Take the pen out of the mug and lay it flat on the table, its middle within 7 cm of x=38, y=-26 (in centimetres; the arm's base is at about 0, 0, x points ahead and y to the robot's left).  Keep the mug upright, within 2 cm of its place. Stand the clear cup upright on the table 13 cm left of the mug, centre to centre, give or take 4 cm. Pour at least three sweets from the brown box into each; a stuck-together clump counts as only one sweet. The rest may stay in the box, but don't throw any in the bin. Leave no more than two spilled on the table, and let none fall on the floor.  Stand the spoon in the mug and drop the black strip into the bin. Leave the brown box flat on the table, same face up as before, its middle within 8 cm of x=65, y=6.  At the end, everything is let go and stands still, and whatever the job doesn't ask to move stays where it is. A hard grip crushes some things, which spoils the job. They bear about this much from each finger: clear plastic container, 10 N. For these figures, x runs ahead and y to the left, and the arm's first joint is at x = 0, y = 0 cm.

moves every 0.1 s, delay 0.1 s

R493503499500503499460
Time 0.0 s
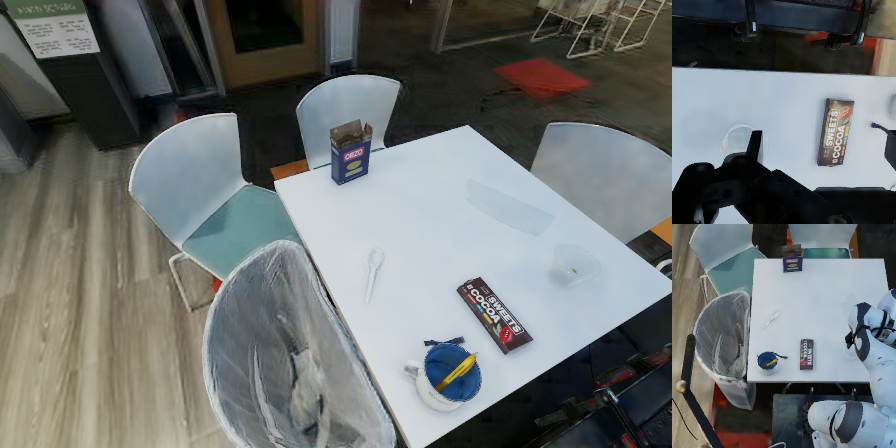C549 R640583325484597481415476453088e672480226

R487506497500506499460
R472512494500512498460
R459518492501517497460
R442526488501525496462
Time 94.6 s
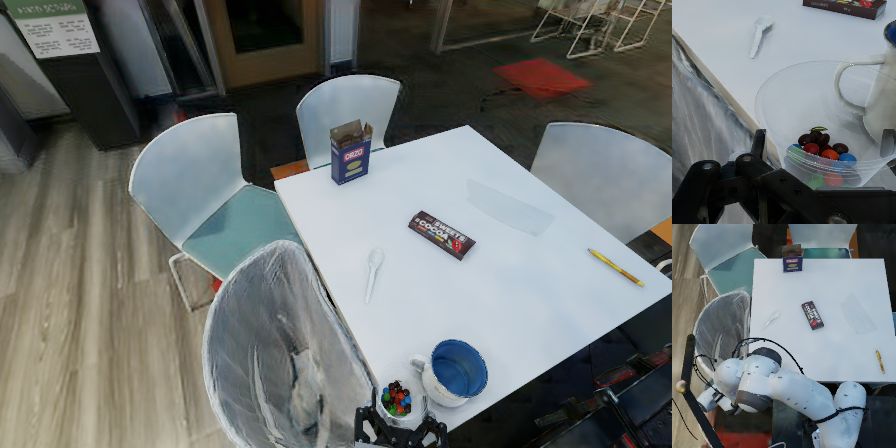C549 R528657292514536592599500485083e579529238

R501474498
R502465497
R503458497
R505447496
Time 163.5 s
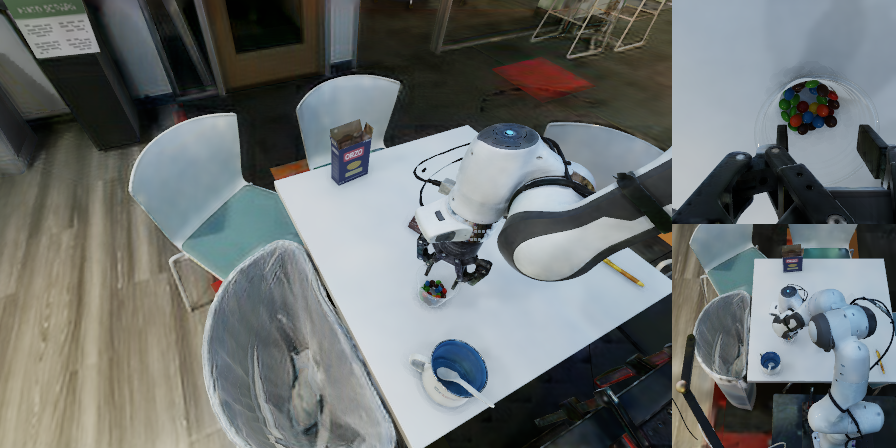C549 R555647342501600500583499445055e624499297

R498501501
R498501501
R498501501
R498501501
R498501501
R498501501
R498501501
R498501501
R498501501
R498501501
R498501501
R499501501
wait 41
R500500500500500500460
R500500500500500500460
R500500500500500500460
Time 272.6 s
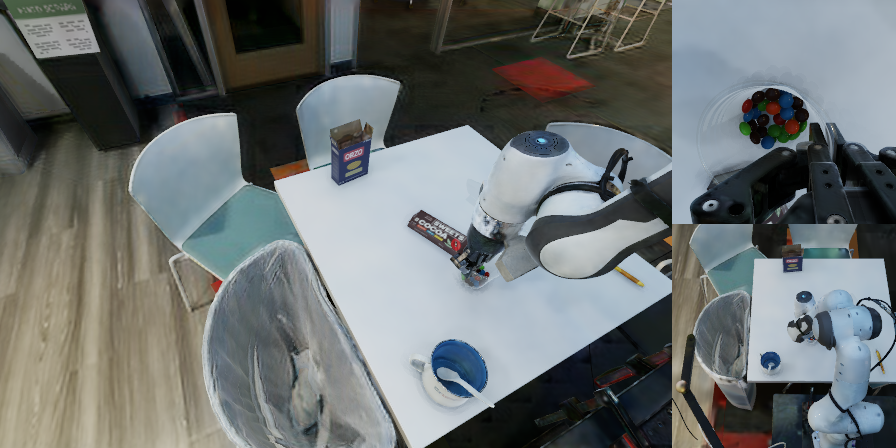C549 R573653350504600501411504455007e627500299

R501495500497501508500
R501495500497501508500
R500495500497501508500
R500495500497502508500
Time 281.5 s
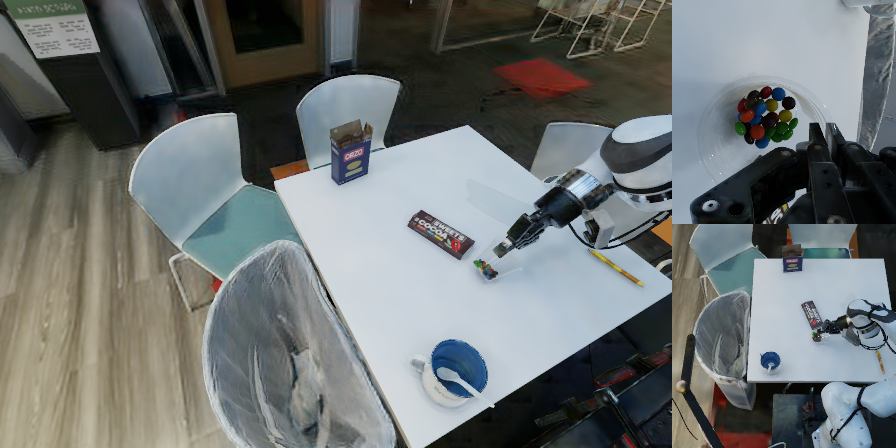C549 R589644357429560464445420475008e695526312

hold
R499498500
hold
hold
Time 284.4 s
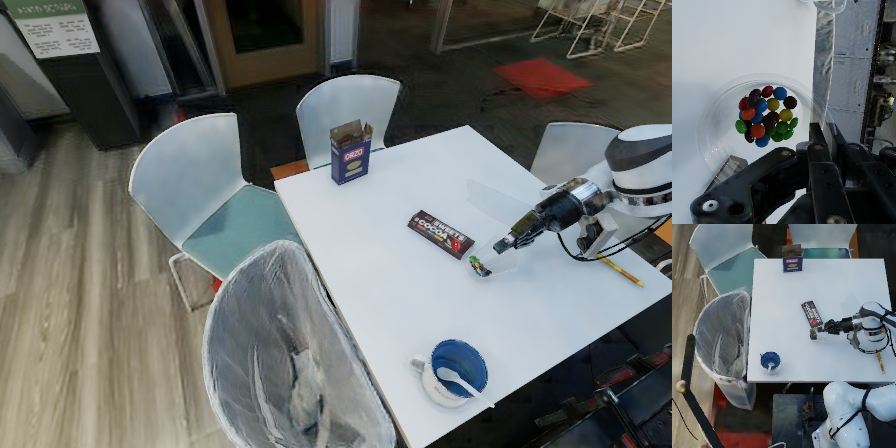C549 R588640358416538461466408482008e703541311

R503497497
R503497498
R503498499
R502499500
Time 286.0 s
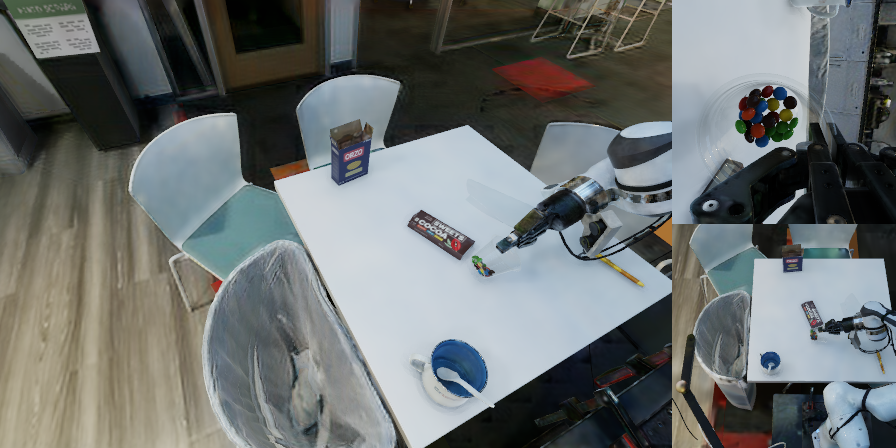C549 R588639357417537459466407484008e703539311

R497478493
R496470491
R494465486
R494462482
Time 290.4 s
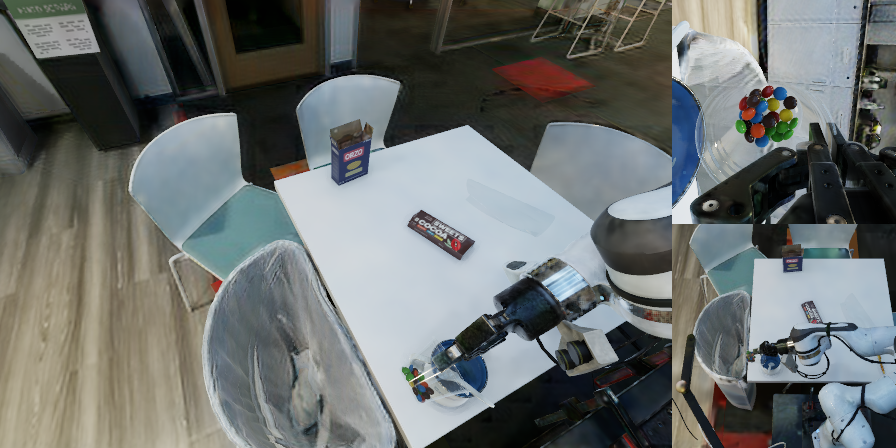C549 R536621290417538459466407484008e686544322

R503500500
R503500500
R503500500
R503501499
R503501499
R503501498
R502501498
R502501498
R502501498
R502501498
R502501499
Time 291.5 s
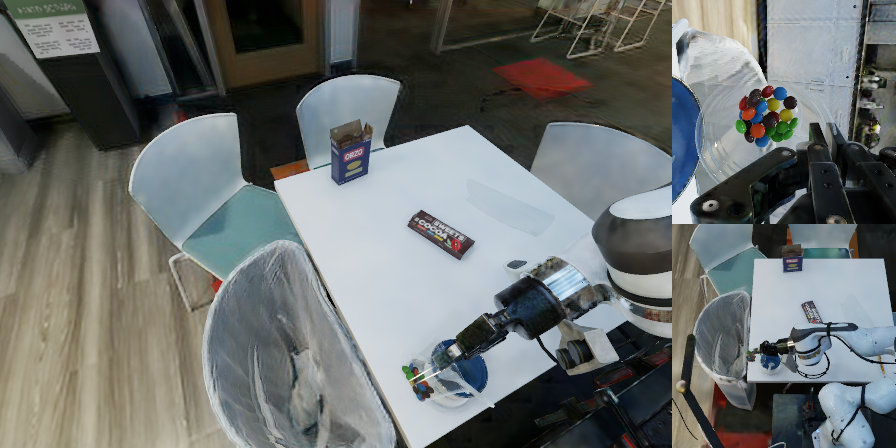C549 R536621290417538459466407483007e686544322

hold
hold
hold
hold
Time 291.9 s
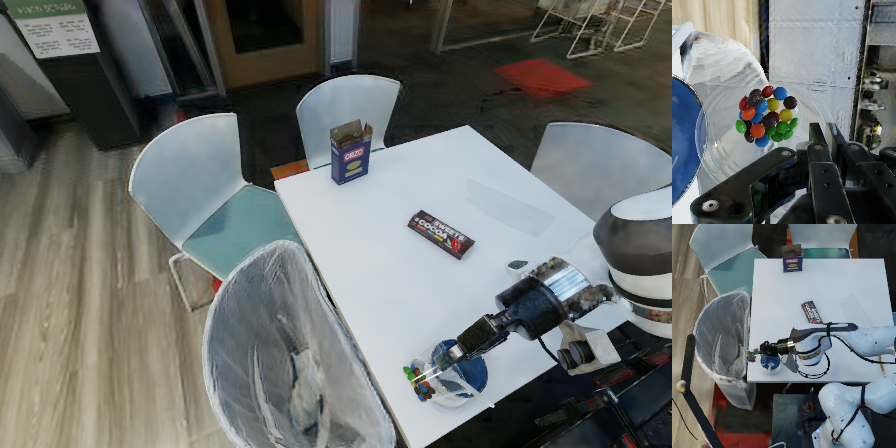C549 R537621290417538459466408483007e686544322

hold
hold
R501500500498500503500
R503500501497500505500
R504499502496500508500
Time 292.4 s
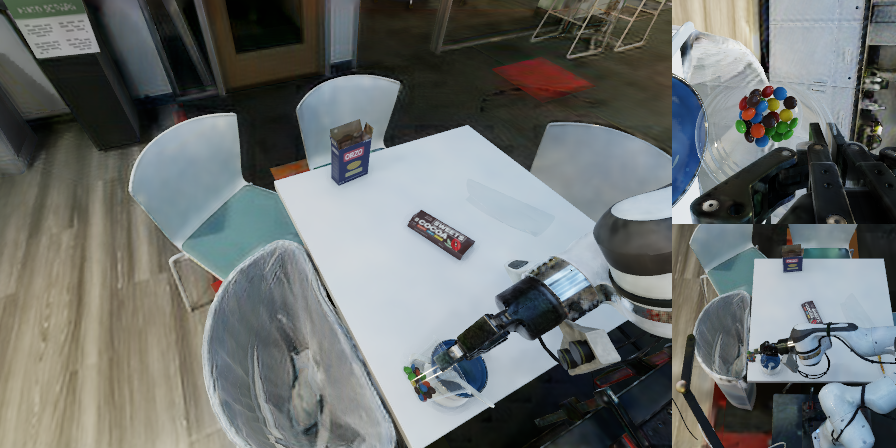C549 R537621290417538459466407483007e687544322

R504497503495501510500
R503495503494501512500
R501494502494501514500
R499493502495501514500
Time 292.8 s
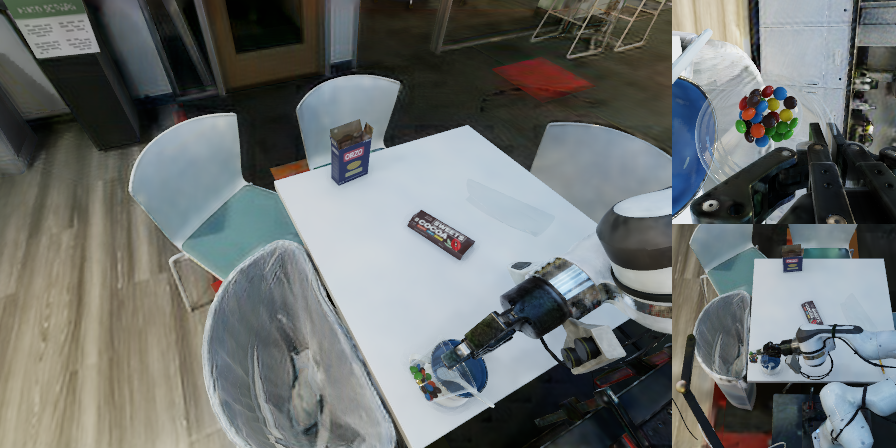C549 R540622291416533457470406487007e691546320

R498493503495501514500
R496493504496501513500
R495494505497501512500
R493496504498502509500
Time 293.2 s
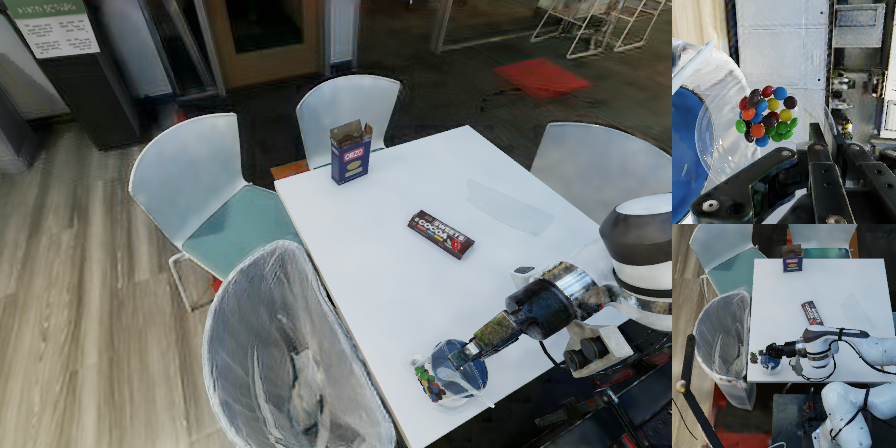C549 R543620291413523455479403492007e697552317

R492497504499502507500
R491497502500501506500
R491497502500501506500
R492498503500501505500
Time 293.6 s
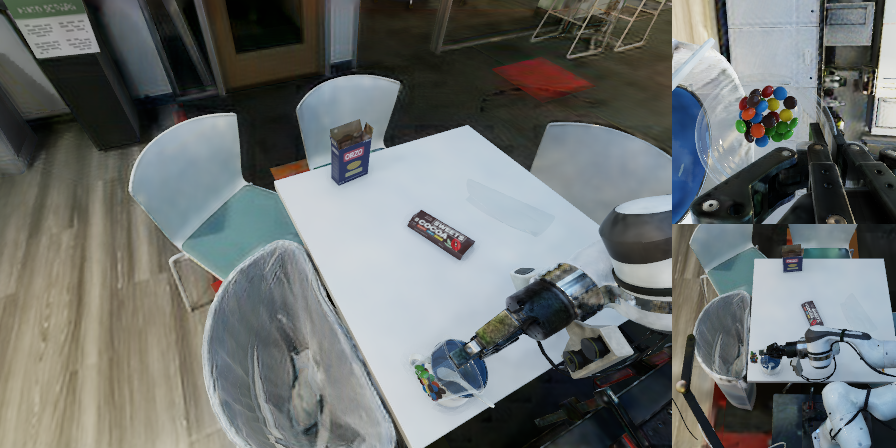C549 R542620291413520456481402492007e699555316

R492499503500501505500
R494499502499501503500
R496500501
hold
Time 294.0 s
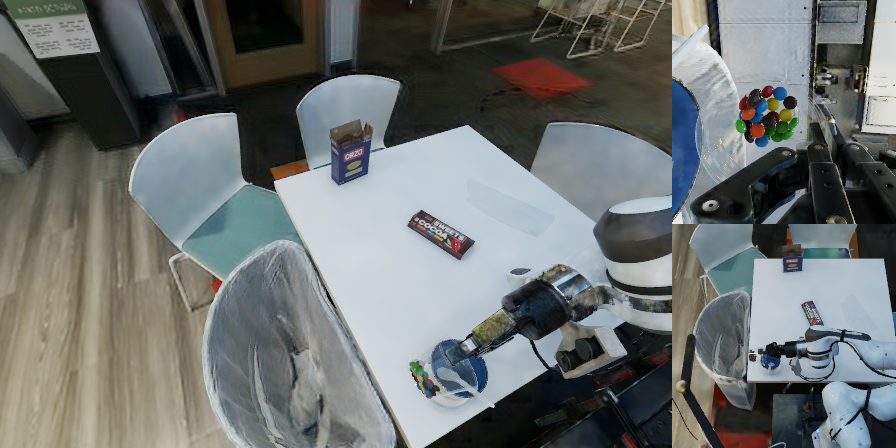C549 R540620292411517457485401493007e699559316

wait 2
R502501499
R502501499
R505500501499499502500
R508499502497499506500
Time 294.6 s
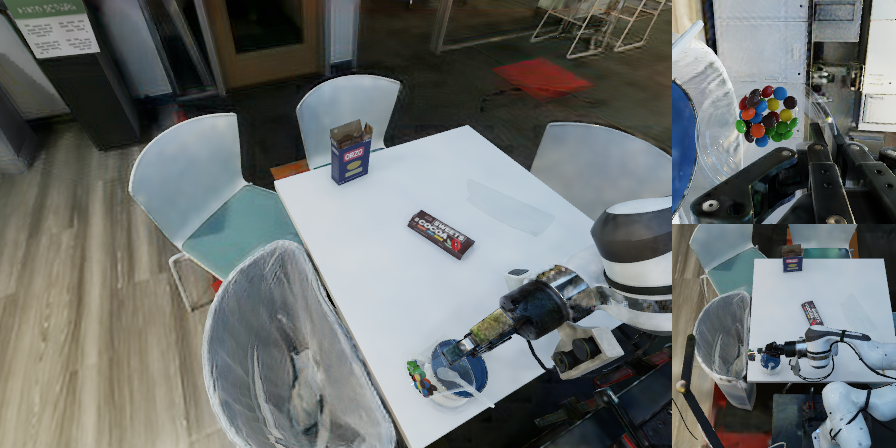C549 R540619292411516457486401494007e699560316

R511499504496500509500
R512498507495501511500
R504498504499502503500e506502496
R495498500503502495500e491486506
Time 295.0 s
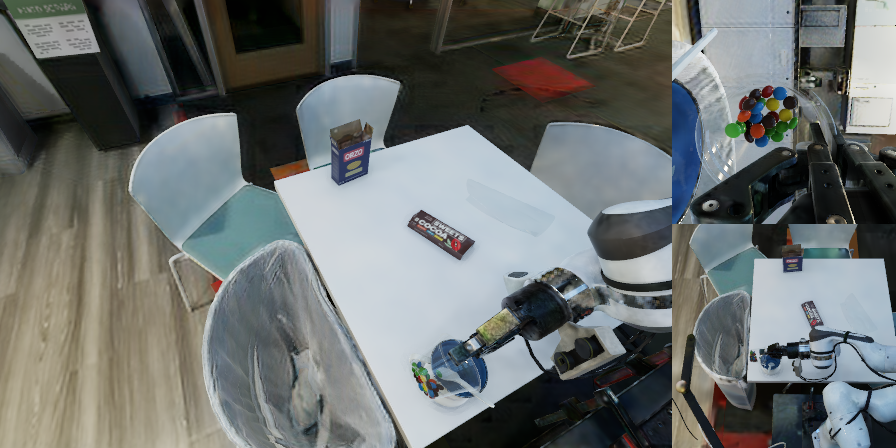C549 R543620293411508455492400497007e701561315

R489499496505501490500
R488501492507499487500
R494503490506498488500
R500504492504498490500
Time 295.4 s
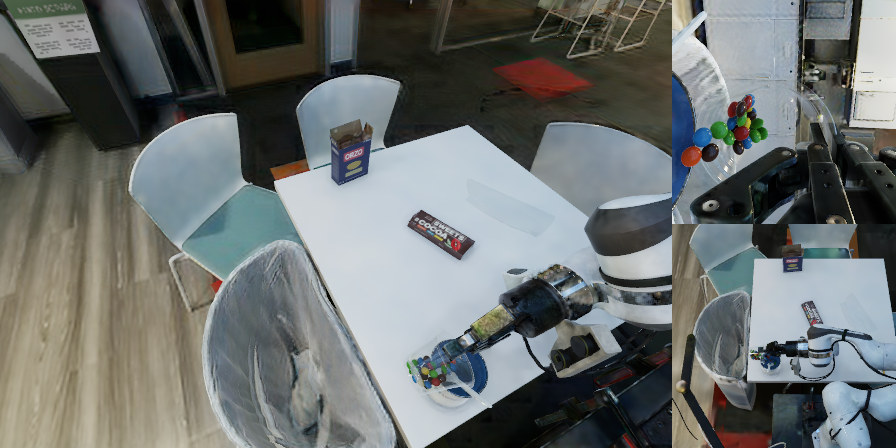C549 R539619293411514457487401493007e699560316

R504504496502499492500
R506504498501501494500
R506503499501501495500
R505502498500501495500
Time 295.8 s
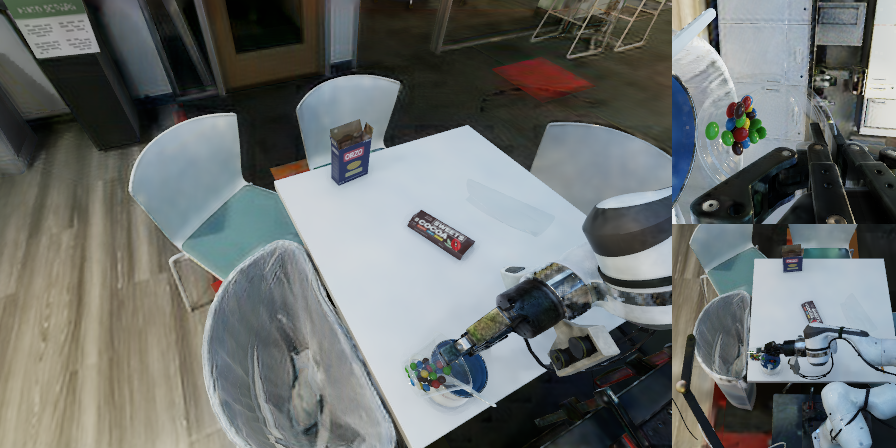C549 R539620292412518456485402491007e696556318

R504500498500500496500
R503499498
R502499499
hold
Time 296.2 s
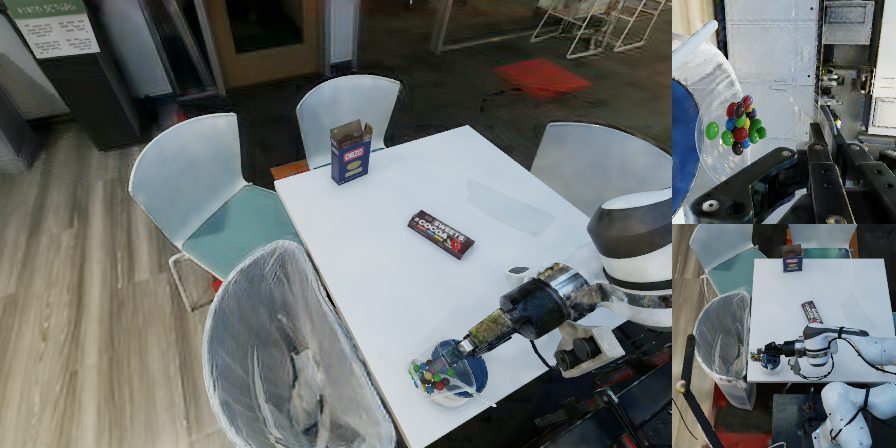C549 R540620291412521456481402491007e696554318

hold
hold
hold
hold
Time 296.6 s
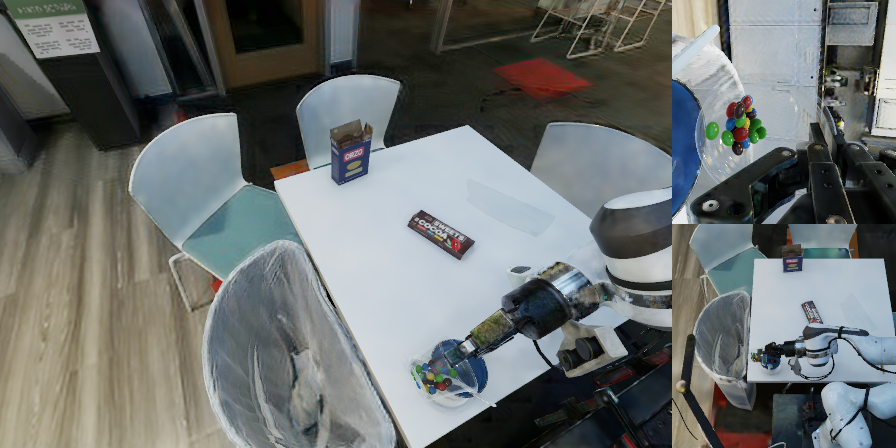C549 R540620291413522456481402491007e696553318

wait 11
R499501502
R499501502
hold
hold
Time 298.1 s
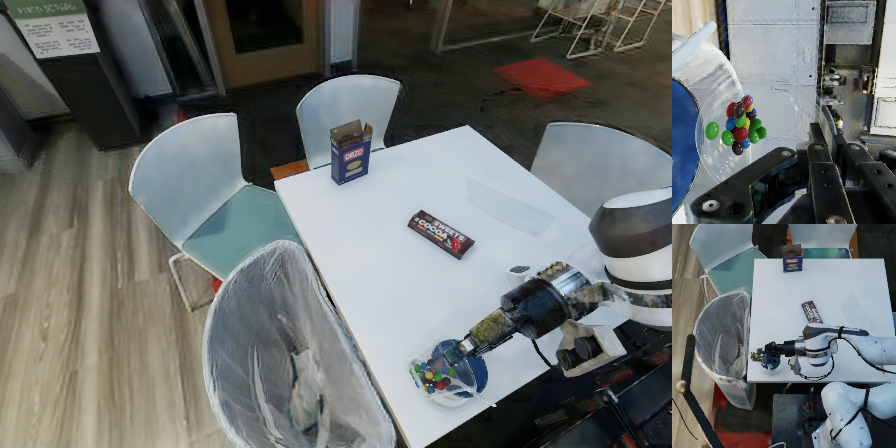C549 R540620292412521457481402491007e696554318

hold
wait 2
R504499501498500505500
R508498503495500511500
R511496505493500516500
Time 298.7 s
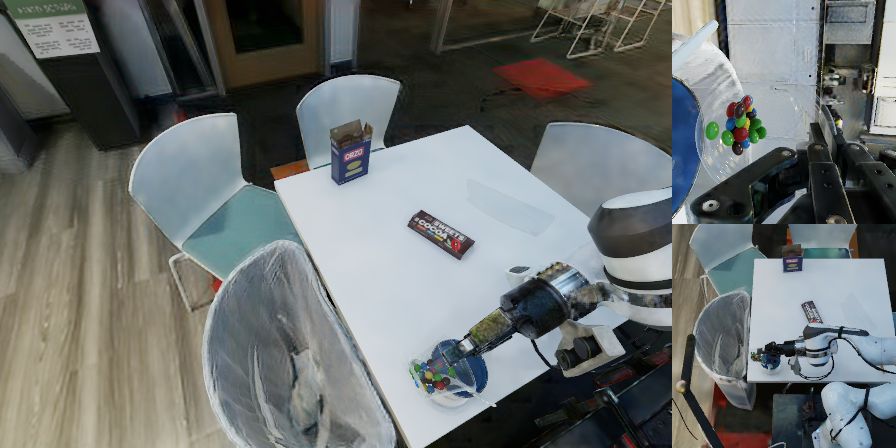C549 R540620291412519456482402492007e698556317

R514493509491501520500
R507493506496502510500
R498493502502502500500e500496500
R491494496506500491500e485477510
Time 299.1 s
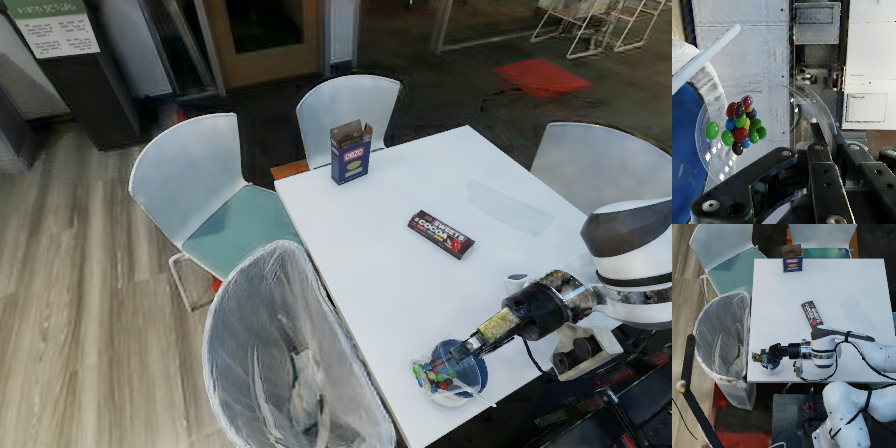C549 R543621293410507456493400499007e701561315

R488496491509499486500
R492498489508498487500
R499500490505498490500
R505501493503498493500
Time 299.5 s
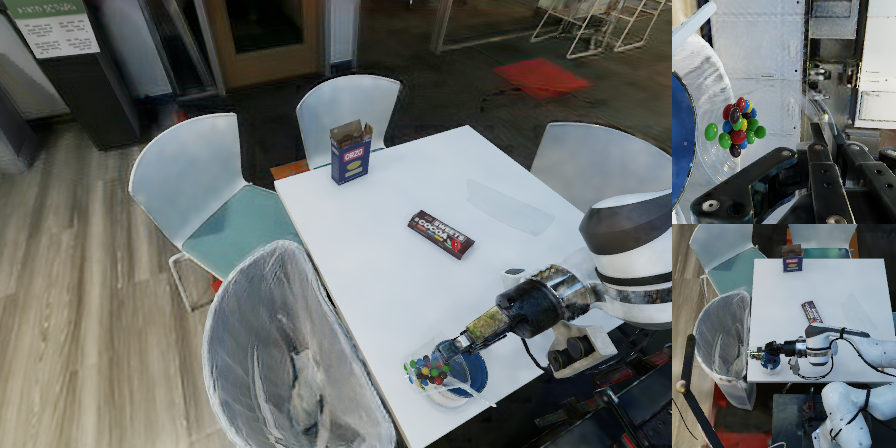C549 R538620293411515458486401493007e697559317

R509501497501499494500e498477501
R509500498501500495500
R508499498501500496500
R507498497501499497500
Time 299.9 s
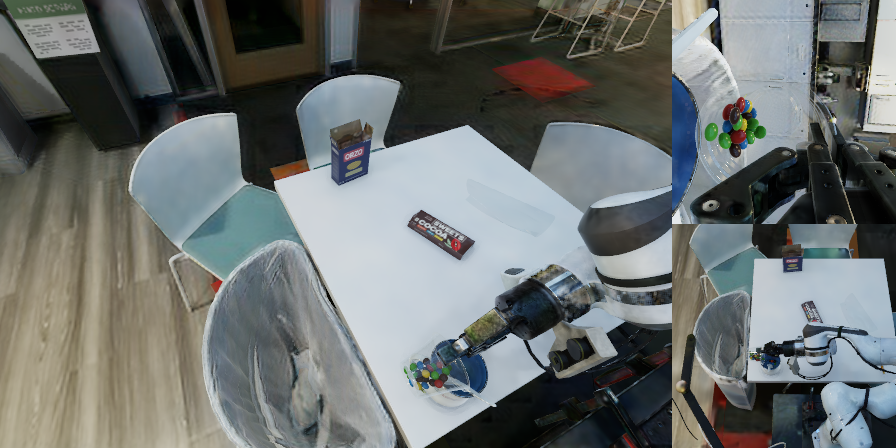C549 R539620292412519457483402491007e695556319

R505498498
R504499500
R502499501
hold
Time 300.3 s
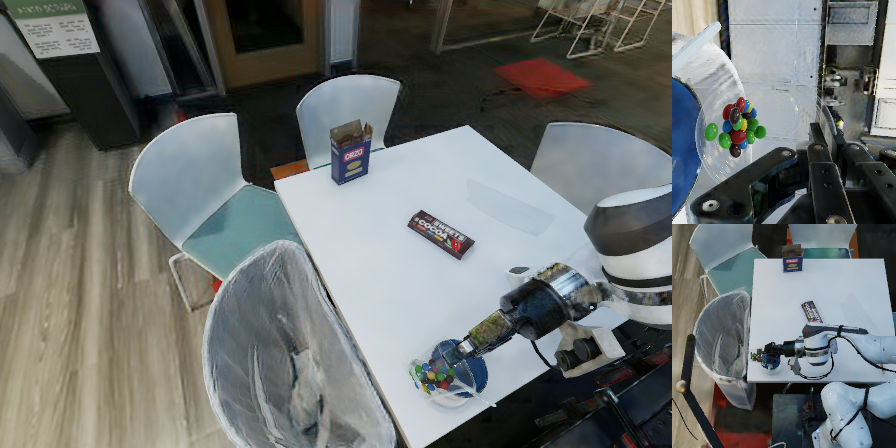C549 R540620291413522457480402490007e695552319

R499498501
R499498500
R498498500
R498498500
R498498500
R498498500
R498498500
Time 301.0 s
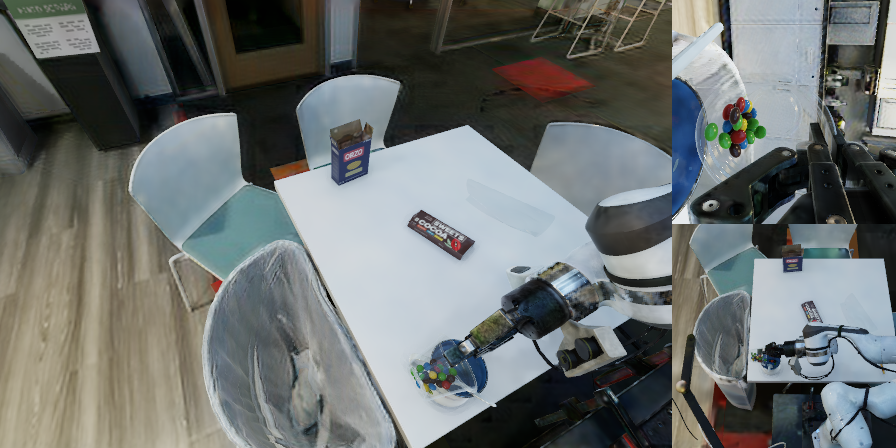C549 R540620291413522456480402490007e695552318

R498499501
hold
hold
hold
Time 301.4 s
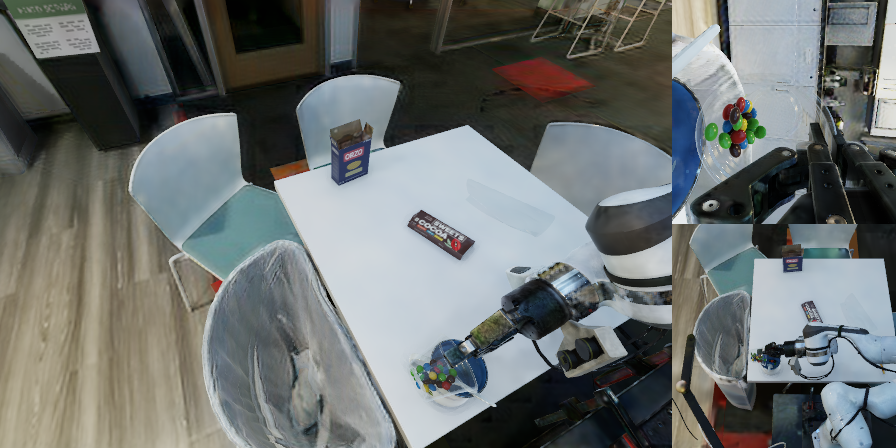C549 R540620291413521456481402491007e696552318

hold
hold
hold
hold
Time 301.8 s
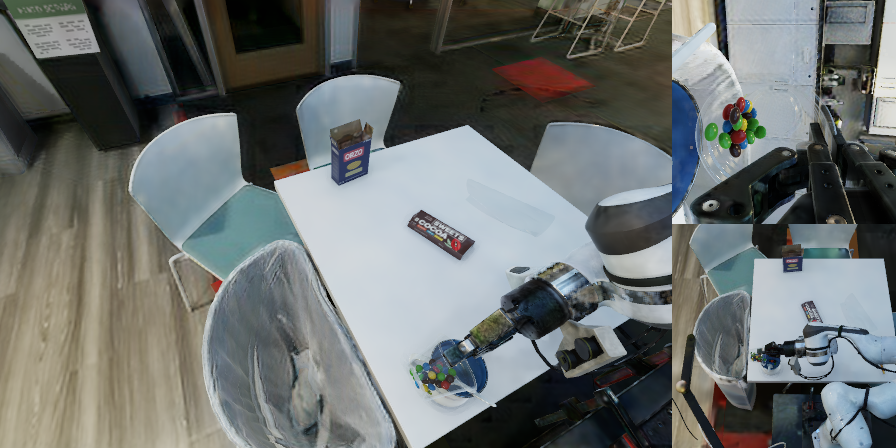C549 R540620292412521457481402491007e696553318

hold
hold
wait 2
R503500500499500503500
R506499501497500507500
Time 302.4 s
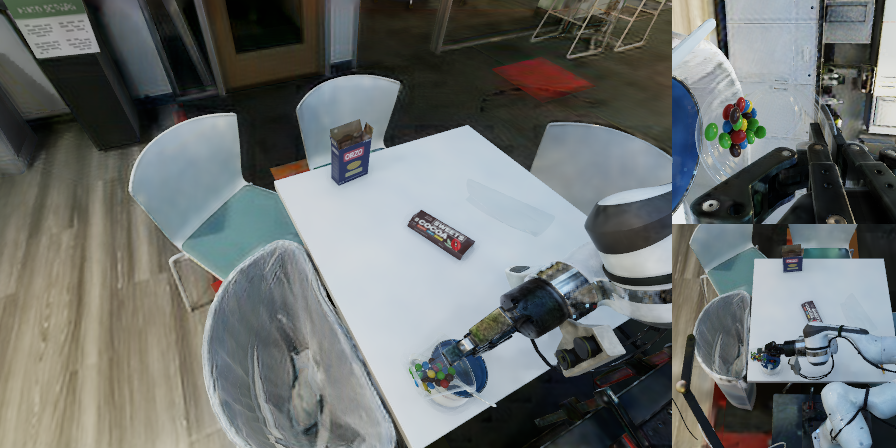C549 R540620292412520457482402492007e696554318

R509498503495500511500
R510497506494501514500
R510496507494501515500
R509495507494502515500e517525488
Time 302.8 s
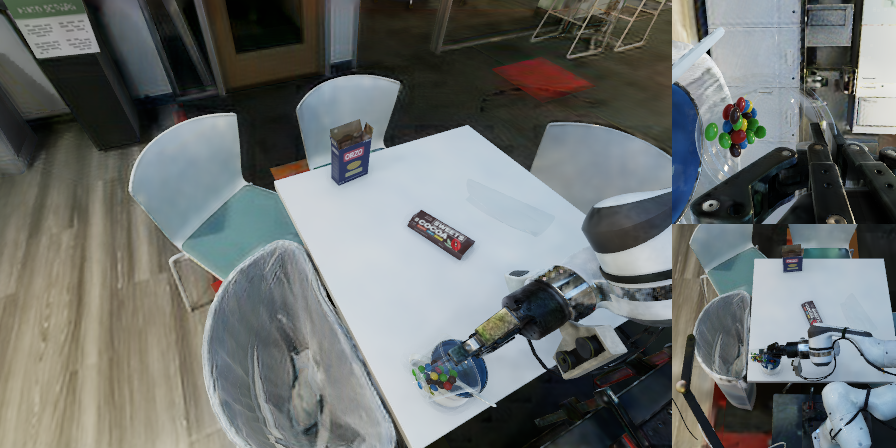C549 R543619293411509455491400498007e700557316

R501497503499501506500e503506498
R493499498504501496500
R487501494508500487500
R484503490510499481500
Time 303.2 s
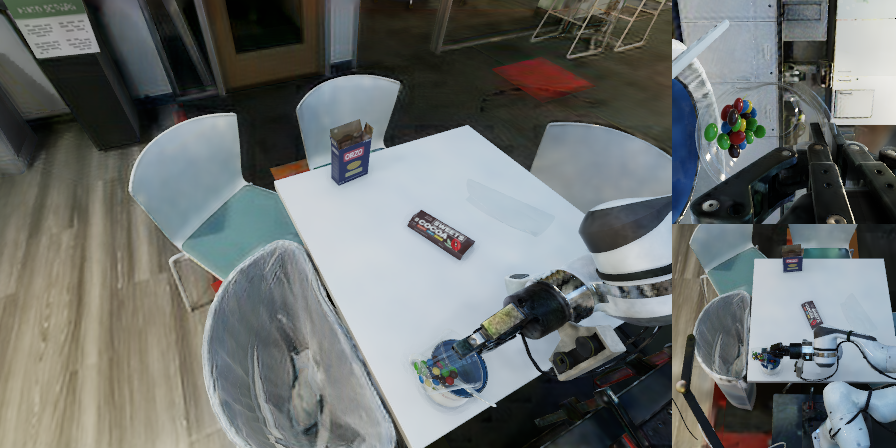C549 R543619294410504457496400499007e702560314

R489504487509498483500
R497505488506497487500
R504506491504497491500
R507506496502499493500
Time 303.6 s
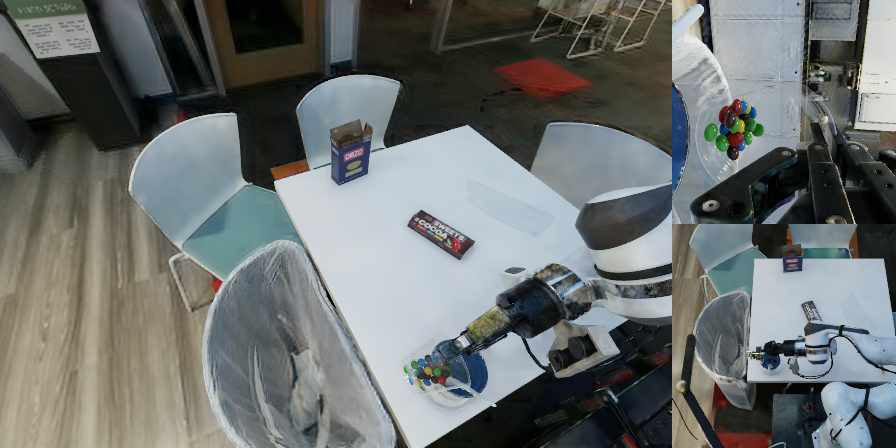C549 R538619292411516457486401492007e696556318

R508505498501500494500
R507504497501500494500
R506502497501499495500
R504501497501499497500
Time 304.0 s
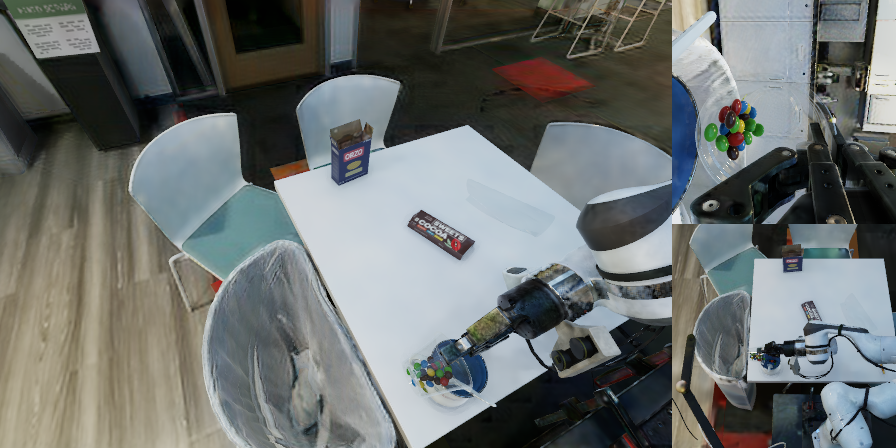C549 R540620292412519457483402492007e695553319

R502500498
hold
hold
R498500501
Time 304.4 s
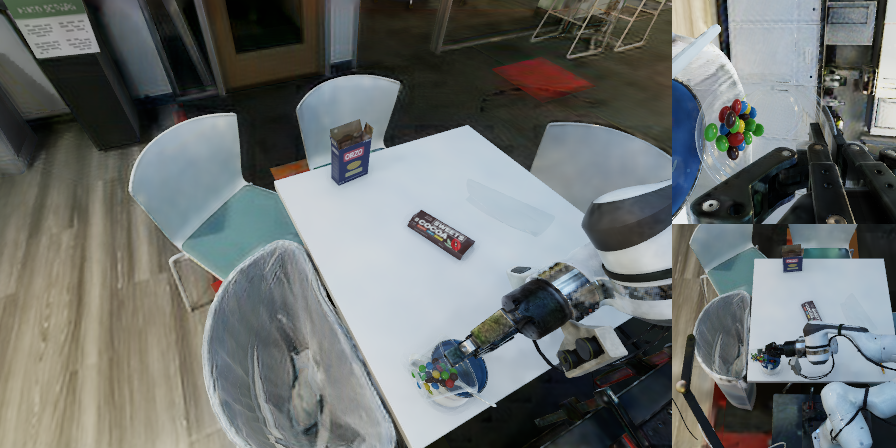C549 R541620291413521456481402491007e695550319

R498500501
R498500501
R498500501
R498500501
R498500501
R498500501
R498500501
R498500501
R498500501
R498500501
R498500501
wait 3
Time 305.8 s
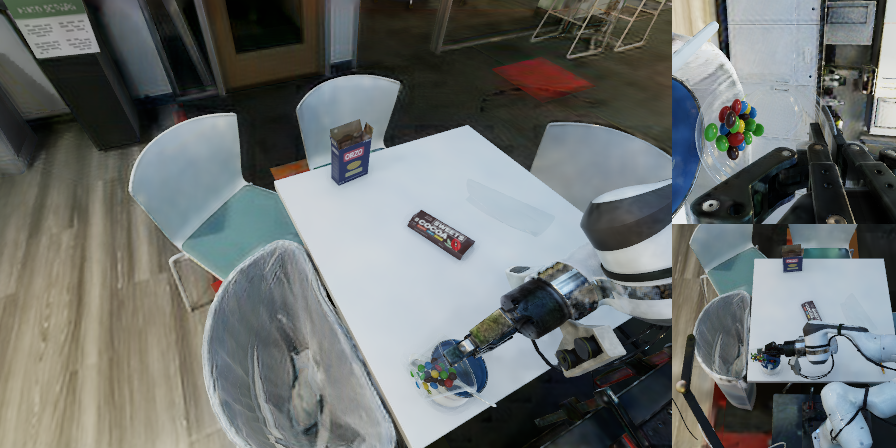C549 R540620292412521457481402491007e695551319

hold
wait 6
R503499501499500504500
R506497503497500508500
R509495504494500512500
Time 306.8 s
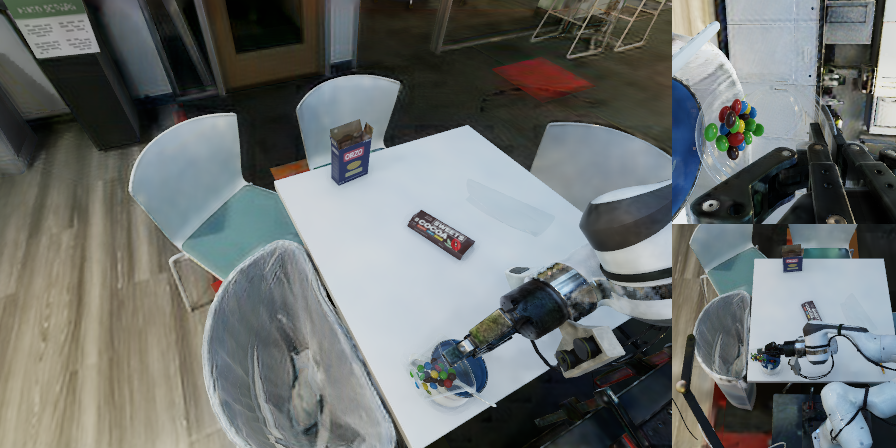C549 R540620292412520456482402492007e695552318

R511493507493501516500
R512491508492501517500
R512490508492501518500e521526487
R503491504497501508500
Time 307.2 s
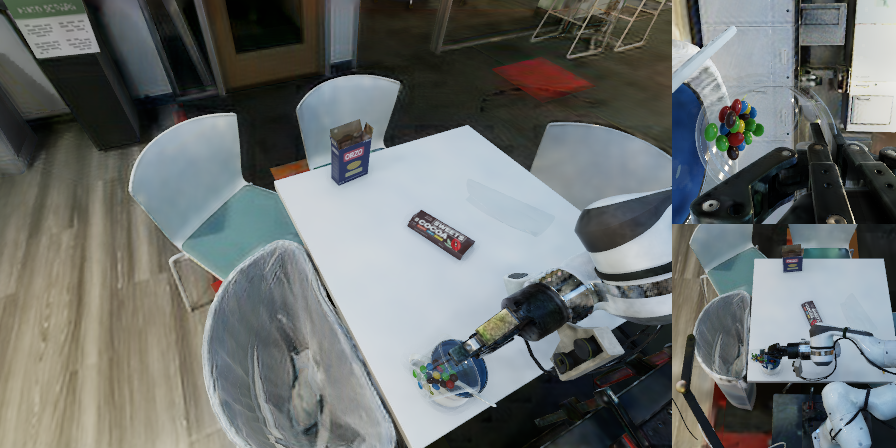C549 R543621293411508455493400498007e699556317

R496494500503501498500
R489494495507500489500
R486496491509499484500e474463515
R490497488507498485500
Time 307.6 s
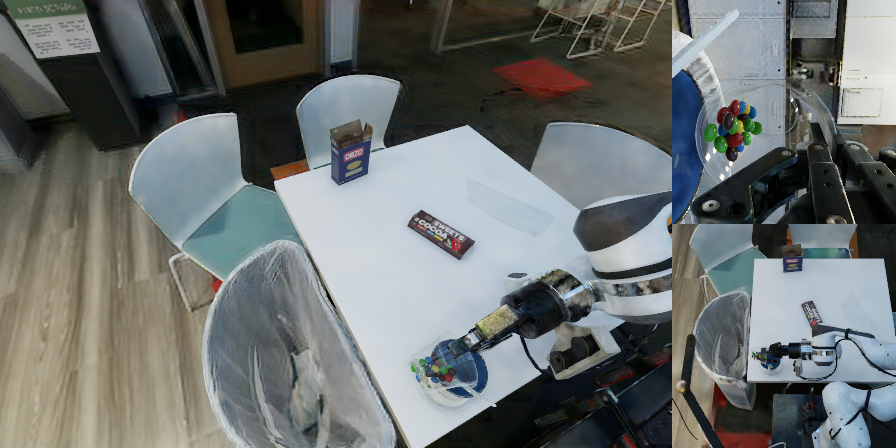C549 R541620295409509459492400496007e698557317

R497499488505497487500
R503501491503497491500
R507501495502498493500
R509500497501499495500
